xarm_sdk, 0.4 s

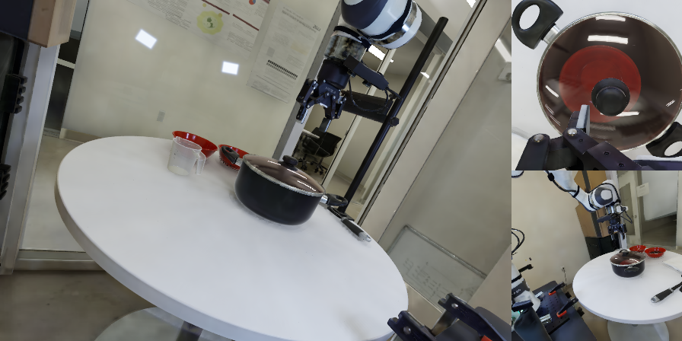R 621 -68 256, -1 -1 -100, 2 100 -1, 88. Camera 136 474 275, 73 -64 -24, -54 -75 38
arm.set_servo_cartesian([621.1, -67.5, 256.0, -179.4, -0.6, 178.9])
arm.set_gripper_position(846)

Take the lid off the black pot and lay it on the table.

arm.set_servo_cartesian([656.3, -82.5, 228.6, -180.0, 0.0, 179.5])
